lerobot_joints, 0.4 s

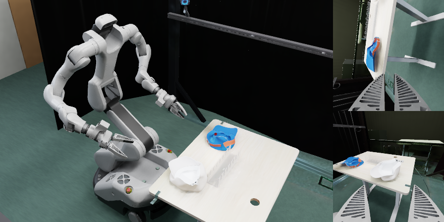R joints -109 -20 40 -125 19 -27 48, 299 -363 180, 82 38 -42, 42 -91 0, 119. L joints 99 50 39 -136 45 61 2, 277 226 58, 86 6 -50, -48 -18 -86, 24. Base. Camera 1219 -1306 1321, -48 67 -56, 82 58 0
{"right_j1.pos": -109.1, "right_j2.pos": -19.8, "right_j3.pos": 39.8, "right_j4.pos": -125.4, "right_j5.pos": 19.1, "right_j6.pos": -27.2, "right_j7.pos": 48.5, "right_grip.pos": 99, "left_j1.pos": 99.0, "left_j2.pos": 49.7, "left_j3.pos": 38.7, "left_j4.pos": -135.8, "left_j5.pos": 45.2, "left_j6.pos": 60.7, "left_j7.pos": 2.0, "left_grip.pos": 20, "forward.pos": 0.0, "left.pos": 0.0, "turn_left.pos": 0.0}

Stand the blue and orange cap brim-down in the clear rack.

{"right_j1.pos": -109.1, "right_j2.pos": -19.8, "right_j3.pos": 39.8, "right_j4.pos": -125.4, "right_j5.pos": 19.1, "right_j6.pos": -27.3, "right_j7.pos": 48.4, "right_grip.pos": 99, "left_j1.pos": 99.0, "left_j2.pos": 49.7, "left_j3.pos": 38.7, "left_j4.pos": -135.8, "left_j5.pos": 45.2, "left_j6.pos": 60.6, "left_j7.pos": 2.1, "left_grip.pos": 20, "forward.pos": 19.7, "left.pos": 3.7, "turn_left.pos": 0.1}
